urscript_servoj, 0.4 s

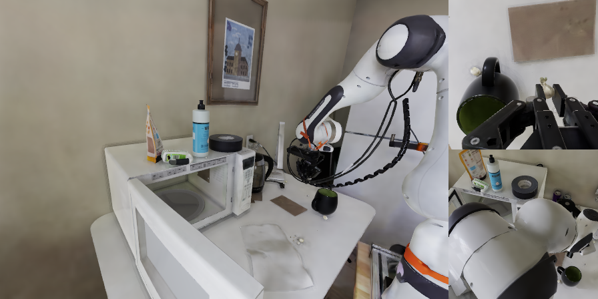R joints -44 13 -2 -129 -1 144 69, 373 -396 147, 0 -1 -100, 90 -44 0, 17. Camera 193 550 544, 57 -77 -28, -79 -61 4
servoj([-0.7734, 0.2326, -0.0392, -2.2568, -0.0090, 2.5112, 1.2109])
rq_move(205)

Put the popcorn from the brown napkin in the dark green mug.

servoj([-0.8402, 0.1172, -0.0802, -2.3704, 0.0073, 2.5048, 1.0635])
rq_move(206)
